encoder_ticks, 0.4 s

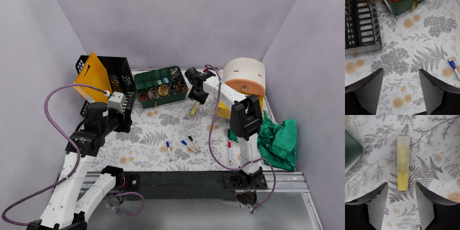R joints 29 123 106 -56 20 56, 426 -104 86, 42 -17 -89, -48 -87 -6, 44. L joints -12 43 53 -46 3 2, 228 250 221, 78 -21 -59, -26 -97 0, 57. Camera -129 24 849, 52 2 -86, 0 -100 -2
2383,3444,3259,1407,2279,2686,44,1910,2541,2656,1521,2079,2072,57

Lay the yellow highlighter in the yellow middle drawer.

2390,3452,3247,1424,2307,2700,45,1910,2541,2656,1521,2079,2072,57
